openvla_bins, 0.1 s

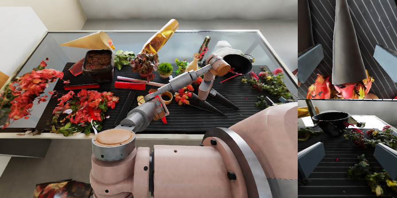R 752 2 709, 4 -66 75, 100 1 -4, 78. L 349 -1 753, 22 60 77, -55 73 -41, 78. Camera 757, -1 -50 -87

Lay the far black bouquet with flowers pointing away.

128 128 128 128 128 128 255 128 129 131 128 128 128 255
